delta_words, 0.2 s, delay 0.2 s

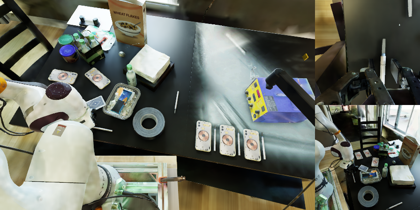R -289 792 265, 0 100 0, 19 0 98, 32. Camera 809, 3 90 44, 100 -4 0

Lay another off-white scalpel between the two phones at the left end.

R right 1 down 3 away 2 tipaway 0 close 1
